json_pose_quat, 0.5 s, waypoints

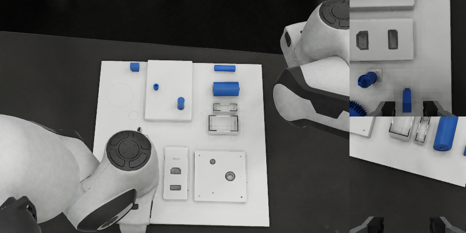R 600 -256 97, -1 0 -100, 96 28 0, 49. L 377 70 39, 0 1 -100, -100 -1 0, 29. Camera 147 -15 1021, 38 2 -92, 5 -100 0
{"right": {"position": [0.600, -0.256, 0.097], "rotation": [0.003, -0.599, -0.801, 0.000], "gripper": 0.049}, "left": {"position": [0.377, 0.070, 0.039], "rotation": [0.005, -0.710, 0.704, 0.003], "gripper": 0.029}}

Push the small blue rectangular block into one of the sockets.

{"right": {"rotation": [0.001, -0.600, -0.800, -0.001], "gripper": 0.050}, "left": {"position": [0.379, 0.067, 0.031], "rotation": [0.000, -0.710, 0.704, -0.001], "gripper": 0.030}}
